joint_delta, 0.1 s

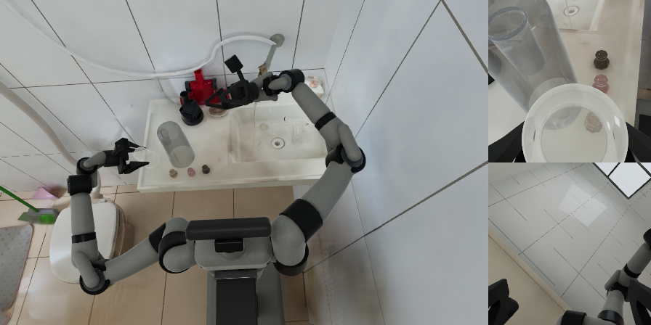R joints -77 41 -46 -86 109 58 -78, 369 36 447, -50 81 30, 46 54 -71, 89. L joints 43 73 79 -120 56 15 -88, 352 329 181, 33 -79 -51, -94 -28 -17, 56. Camera -142 -41 1028, 47 1 -88, -3 -100 -2

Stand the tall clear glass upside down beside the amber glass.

R501500499500500503499501 L520573460520436526500460
